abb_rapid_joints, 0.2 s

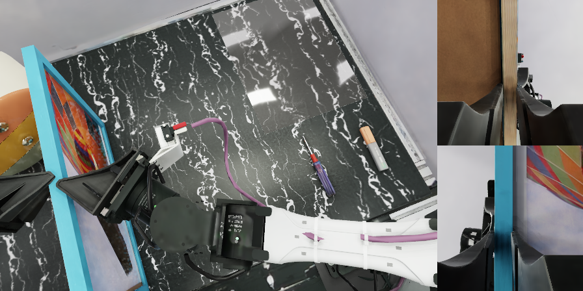R joints 64 98 74 21 25 91, 284 168 330, 79 61 -2, -1 -3 -100, 20. L joints 13 70 54 10 72 -83, 306 207 332, 53 -85 -3, 1 -3 100, 15. Camera 142 2 757, 27 -10 -96, -35 -94 0
T_ROB_R: MoveAbsJ [63.5,97.6,74.4,20.7,25.3,90.8], vmax, fine, tool0;
T_ROB_R: g_MoveTo 19.7;
T_ROB_L: MoveAbsJ [13.4,70.5,53.9,9.6,72.1,-83.0], vmax, fine, tool0;
T_ROB_L: g_MoveTo 15.0;

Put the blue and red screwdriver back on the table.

T_ROB_R: MoveAbsJ [63.4,97.2,75.3,18.3,24.3,90.5], vmax, fine, tool0;
T_ROB_R: g_MoveTo 0.0;
T_ROB_L: MoveAbsJ [13.0,70.4,55.0,7.3,72.4,-82.7], vmax, fine, tool0;
T_ROB_L: g_MoveTo 0.0;
